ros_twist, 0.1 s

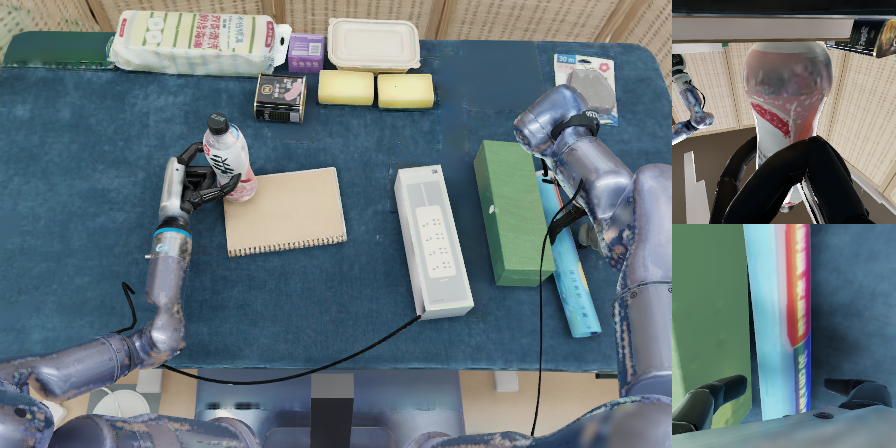R 377 -399 37, -2 35 -94, 6 -93 -35, 63, tips -11 89 127, -20 141 144, -26 78 89, -36 77 70, -51 83 60. L 466 179 108, 56 -79 24, 82 57 -1, 53, tips 23 86 122, 42 131 141, 37 73 85, 46 78 65, 62 74 56. Camera 3 5 850, 44 -1 -90, 3 -100 2

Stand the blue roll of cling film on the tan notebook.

right_twist: {linear: {x: 0.000, y: 0.016, z: -0.024}, angular: {x: 0.00, y: 0.00, z: 0.00}}
right_gripper: {position: 0.057}
right_thumb: {thumb_x: 0.000, thumb_y: 0.000, thumb_z: 0.000}
right_index: {index_x: 0.000, index_y: 0.000, index_z: 0.000}
right_middle: {middle_x: 0.000, middle_y: 0.000, middle_z: 0.000}
right_ring: {ring_x: 0.000, ring_y: 0.000, ring_z: 0.000}
right_little: {little_x: 0.000, little_y: 0.000, little_z: 0.000}
left_twist: {linear: {x: 0.002, y: -0.002, z: 0.012}, angular: {x: 0.00, y: -0.05, z: 0.00}}
left_gripper: {position: 0.084}
left_thumb: {thumb_x: 0.022, thumb_y: -0.074, thumb_z: 0.065}
left_index: {index_x: -0.008, index_y: 0.086, index_z: -0.001}
left_middle: {middle_x: 0.000, middle_y: 0.000, middle_z: 0.000}
left_ring: {ring_x: 0.000, ring_y: 0.000, ring_z: 0.000}
left_little: {little_x: 0.000, little_y: 0.000, little_z: 0.000}
